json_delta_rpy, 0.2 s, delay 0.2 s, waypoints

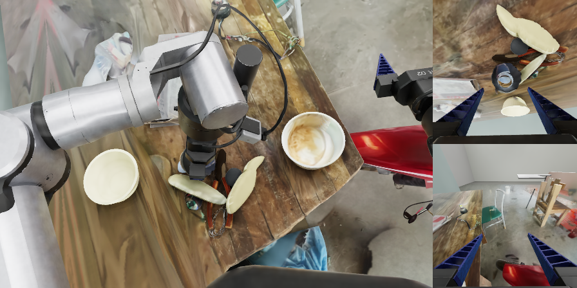R 542 -230 191, 96 12 -27, 13 -99 1, 103. L 390 176 89, -1 24 -97, -100 -4 0, 100. Camera 144 -2 714, 38 20 -90, 8 -98 -18

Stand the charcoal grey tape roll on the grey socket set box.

{"left": {"position": {"x": -2.1, "y": 11.6, "z": -42.0}, "rotation": {"roll": 0.1, "pitch": 0.2, "yaw": -0.2}, "grip": 0.92}}
